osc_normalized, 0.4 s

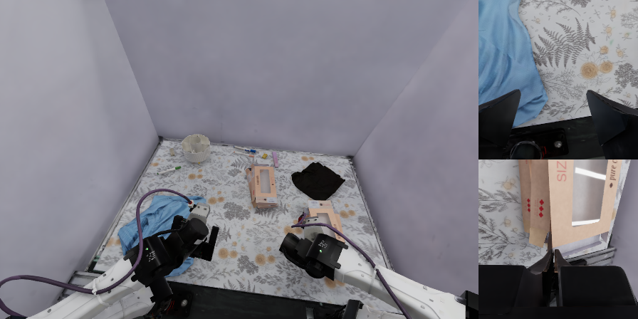R 153 -220 115, 47 -41 -78, 7 -86 50, 2. L 166 205 132, 64 -11 -76, -17 -99 0, 89. Camera -42 64 805, 66 4 -75, 10 -99 3

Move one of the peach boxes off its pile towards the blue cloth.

[-0.007, -0.047, 0.092, 0.558, 0.080, -0.001, 1.00, 0.001, -0.001, 0.002, 0.000, 0.000, 0.000, -0.89]
